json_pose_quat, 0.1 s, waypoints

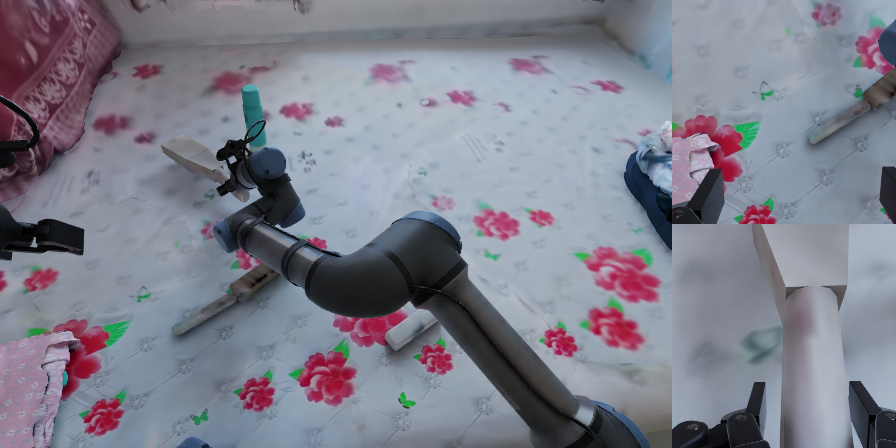R 884 224 62, 55 47 -69, 65 -76 0, 50. L 368 368 413, 47 1 -88, 1 -100 0, 87. Camera -6 9 841, 67 -8 -74, -10 -99 2
{"right": {"position": [0.884, 0.224, 0.062], "rotation": [0.137, -0.862, -0.320, -0.368], "gripper": 0.050}, "left": {"position": [0.368, 0.368, 0.413], "rotation": [0.002, -0.970, -0.005, -0.243], "gripper": 0.087}}

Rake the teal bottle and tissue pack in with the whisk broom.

{"right": {"position": [0.880, 0.236, 0.064], "rotation": [0.091, -0.896, -0.221, -0.374], "gripper": 0.009}}
